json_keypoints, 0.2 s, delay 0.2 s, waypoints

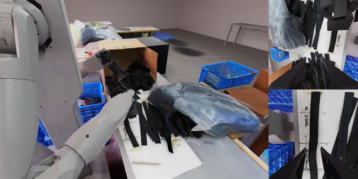R 339 -125 48, 2 33 -94, 100 -5 0, 42. L 391 24 186, 44 -26 -86, -89 2 -46, 43. Camera 174 -689 628, 30 79 -54, 94 -35 0
{"right": {"points": [337.5, -164.3, 161.1, 308.4, -123.3, 47.8, 370.4, -126.2, 47.9]}, "left": {"points": [337.6, 55.7, 289.3, 363.0, 24.7, 171.9, 418.5, 23.7, 200.9]}}

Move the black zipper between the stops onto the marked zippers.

{"right": {"points": [336.0, -163.3, 153.4, 305.8, -122.4, 40.1, 369.6, -125.4, 40.1]}, "left": {"points": [337.9, 55.2, 289.5, 363.0, 24.5, 172.0, 418.6, 23.6, 200.8]}}
